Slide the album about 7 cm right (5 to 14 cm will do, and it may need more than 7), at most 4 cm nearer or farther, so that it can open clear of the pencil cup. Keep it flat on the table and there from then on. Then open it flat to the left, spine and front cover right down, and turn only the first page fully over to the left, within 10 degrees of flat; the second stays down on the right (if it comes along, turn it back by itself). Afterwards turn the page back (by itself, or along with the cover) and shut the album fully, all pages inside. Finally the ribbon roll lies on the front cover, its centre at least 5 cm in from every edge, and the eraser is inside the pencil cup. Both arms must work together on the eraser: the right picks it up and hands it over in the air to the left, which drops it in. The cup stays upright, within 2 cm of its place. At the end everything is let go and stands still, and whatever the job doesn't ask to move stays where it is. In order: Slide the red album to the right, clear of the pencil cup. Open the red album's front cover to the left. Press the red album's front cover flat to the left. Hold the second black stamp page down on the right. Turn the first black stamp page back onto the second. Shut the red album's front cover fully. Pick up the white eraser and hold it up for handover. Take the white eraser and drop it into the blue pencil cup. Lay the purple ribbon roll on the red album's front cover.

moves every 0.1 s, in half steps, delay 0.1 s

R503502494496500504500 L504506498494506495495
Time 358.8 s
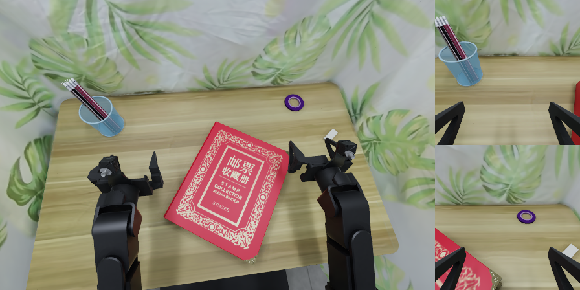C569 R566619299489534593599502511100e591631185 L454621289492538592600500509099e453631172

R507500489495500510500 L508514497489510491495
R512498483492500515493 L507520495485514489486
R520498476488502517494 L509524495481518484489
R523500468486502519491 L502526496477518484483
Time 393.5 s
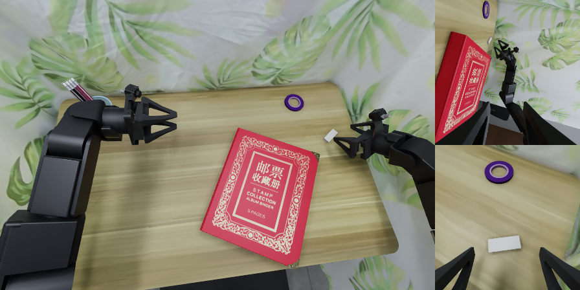C569 R609641317459568561582499557078e639598212 L482602303598517512514403522038e419601221

R496500502
R496500502
hold
hold
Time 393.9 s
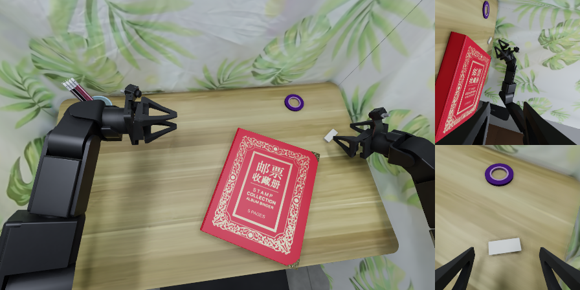C569 R608641317459568561582500557078e639599213 L482602303598517512514403522038e419601221

hold
R494522503
R487542509
R481552506
R482550504
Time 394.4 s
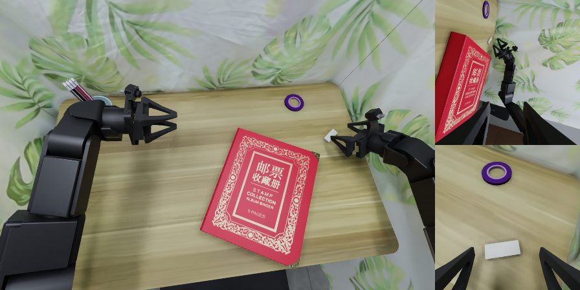C569 R607646319459567562583499556078e637600214 L482602303598517512514403522038e419601221

R490538501
R496528500
R498520498
R496518498
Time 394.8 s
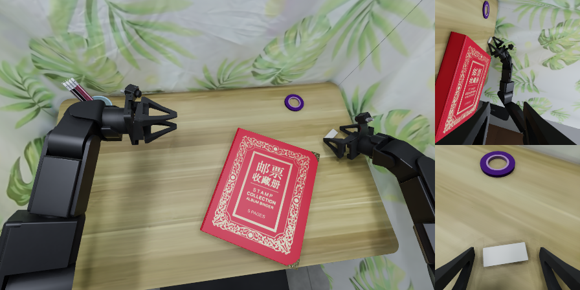C569 R606651319459567562583500556078e635601216 L482602303598517512514403522038e419601221

R494514497
R494512497
R496508498500500500463
R494506497500500500463
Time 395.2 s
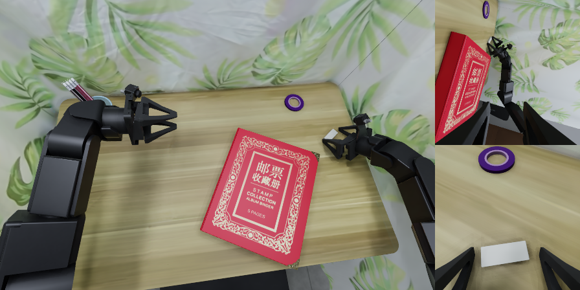C569 R606652319459567562583500556064e634602216 L482602303598517512514403522038e419601221

R494506495498498500477
R494506495498498500487
R494506495500500500487
R494506495500500500487
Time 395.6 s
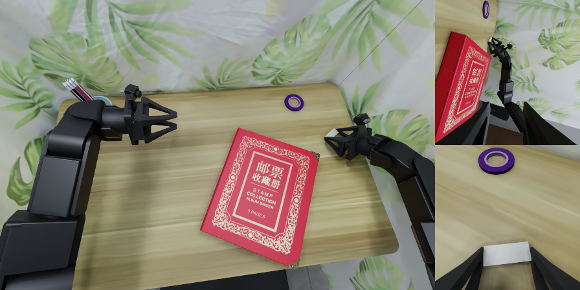C569 R606652320459567562583500555054e634602216 L482602303598517512514403522038e419601221

R494478495498496500490
R494448495496494502490
R500420502500492502490
R512408505504494500490
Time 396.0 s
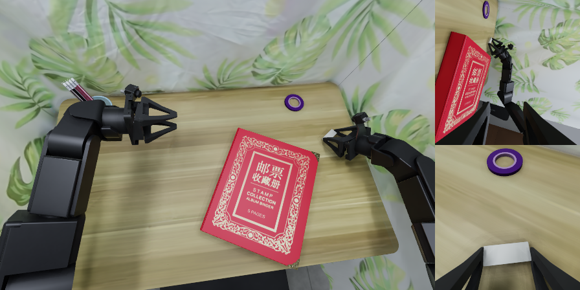C569 R602648317455570556581504559054e635600216 L482602303598517512514403522038e419601221

R519400514506496501490
R503402510506494503490
R493406507504494502490
R489410505504494502490
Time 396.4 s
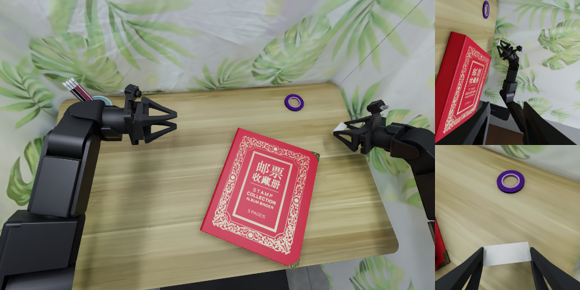C569 R602634317452570553578507562054e638597217 L482602303598517512514403522038e419601221

R469422505506494503490
R452438501504492502490
R436450494504490504490
R426462495504490504490
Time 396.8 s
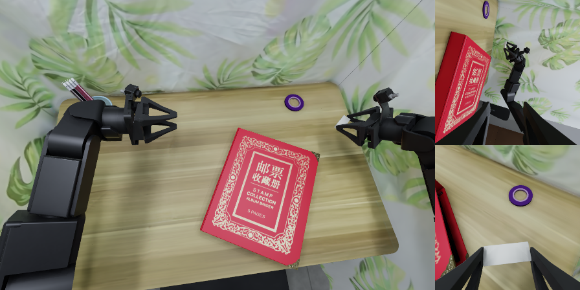C569 R595623317449569551576508565054e638597218 L482602303598517512514403522038e419601221

R417476490502488504490
R416478492499490506490
R418476492499490506490
R420474492502490504490
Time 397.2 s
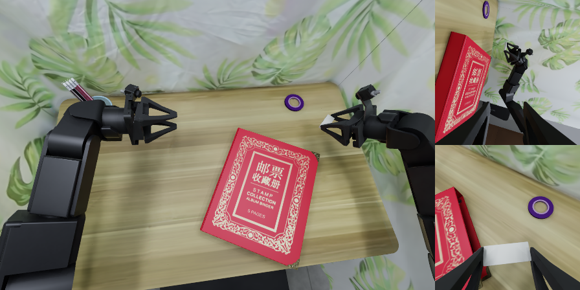C569 R582622315445570546572511569054e634600221 L482602303598517512514403522038e419601221

R419476490502490504490
R419478490501490506490
R421478490501490506490
R423478490500490504490
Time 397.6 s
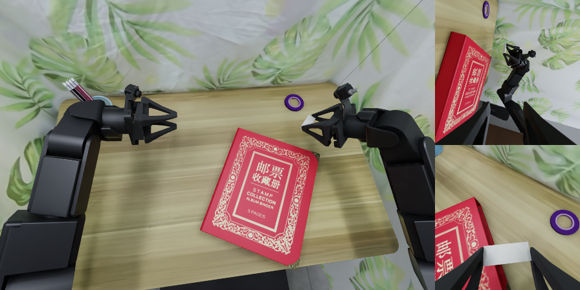C569 R565619313440569541567515573054e627604225 L482602303598517512514403522038e419601222

R423478490500490504490 L506502501
R420478492502490504490 L512506501
R423480490502492504490 L518508502
R425480491502492504490 L526514501
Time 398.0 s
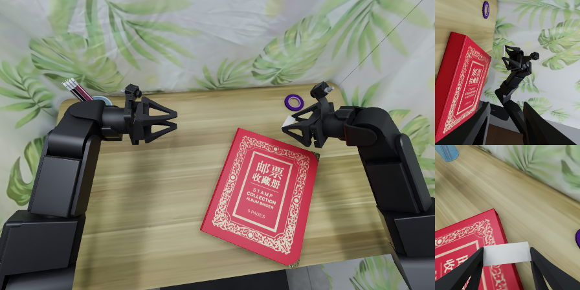C569 R552618311437568537563517576054e621606229 L483602304598516512513403522038e420601222

R423478488500490504490 L530516501
R425480491500490504490 L530522501
R424480493502492504490 L534526499
R427482491500492504490 L536530499
